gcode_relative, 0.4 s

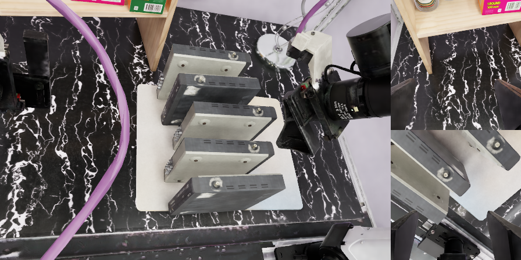R 211 -134 295, 36 29 -89, 63 -77 1, 76. L 287 311 343, 98 -3 -18, -4 -100 -4, 87. Camera 5 202 697, 42 -33 -85, -14 -94 29

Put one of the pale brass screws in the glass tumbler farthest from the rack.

T1 G91 G1 X-1.6 Y12.1 Z-40.4 A3.1 B-4.2 C1.9 S21.9
